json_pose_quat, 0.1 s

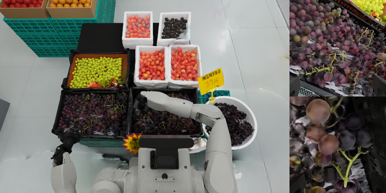R 473 126 106, -17 15 -97, 30 95 9, 78. L 288 534 245, 80 1 -60, 31 -86 40, 89. Camera 63 59 1325, 40 2 -91, 2 -100 -2
{"right": {"position": [0.473, 0.126, 0.106], "rotation": [0.095, -0.145, -0.983, -0.061], "gripper": 0.078}, "left": {"position": [0.288, 0.534, 0.245], "rotation": [0.111, 0.862, 0.235, 0.435], "gripper": 0.089}}

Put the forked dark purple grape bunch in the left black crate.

{"right": {"position": [0.467, 0.131, 0.085], "gripper": 0.079}, "left": {"position": [0.288, 0.534, 0.246]}}
